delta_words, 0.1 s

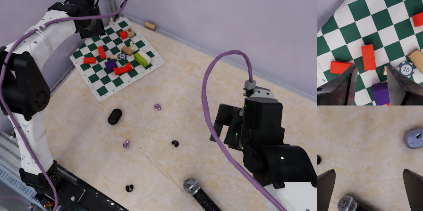R 216 562 158, 16 81 56, 97 0 -26, 87. L -246 623 583, -14 75 65, 97 -2 23, 37. Camera 753, 1 92 40, 100 -1 0

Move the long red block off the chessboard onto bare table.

R right 0 L left 5 down 42 near 2 tipnear 1 ccw 5 tipleft 1 close 1
